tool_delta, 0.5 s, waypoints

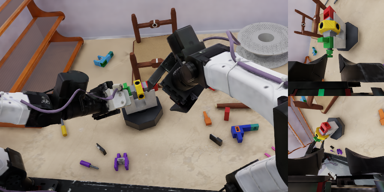R -33 543 497, -35 77 53, 68 60 -42, 77. L -188 590 546, 61 53 59, 18 63 -75, 40. Camera 701, -12 73 68, 99 16 0

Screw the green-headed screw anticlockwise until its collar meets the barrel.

R500500500500500500499 L517489500502504498499
